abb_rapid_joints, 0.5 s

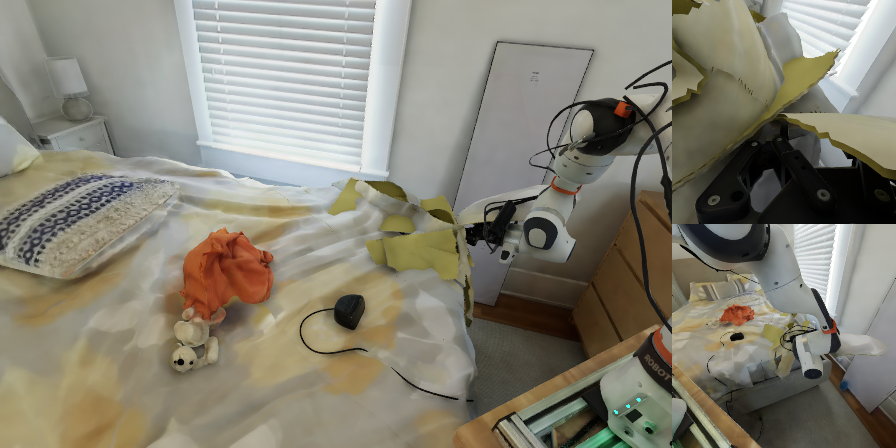R joints -23 65 -8 -98 127 106 -2, 686 -175 45, 90 40 -18, 43 -85 31, 54. Camera -68 646 712, 75 -35 -56, -40 -91 4
MoveAbsJ [-22.8,65.3,-7.6,-98.3,126.9,106.4,-1.8], vmax, fine, tool0;
g_MoveTo 53.7;

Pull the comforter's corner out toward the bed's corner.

MoveAbsJ [-22.7,64.9,-7.5,-98.4,126.6,106.4,-1.4], vmax, fine, tool0;
g_MoveTo 54.0;
